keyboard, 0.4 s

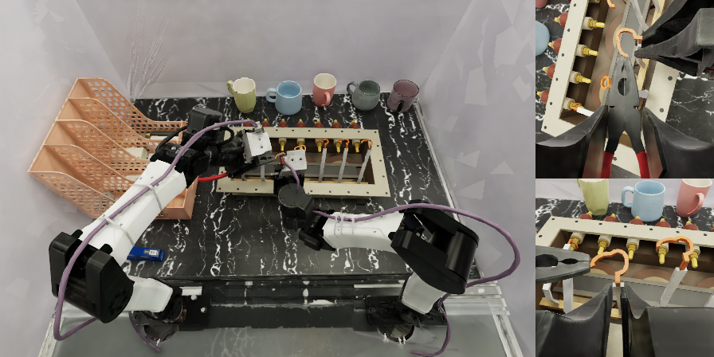R 27 675 440, -10 6 99, 99 1 10, 10. L -52 630 429, 74 56 37, 21 32 -92, 31. Camera 847, -2 86 51, 100 2 0

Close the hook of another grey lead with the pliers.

R> x10 L> d7 r1 s1 i1 e1 j1 x27
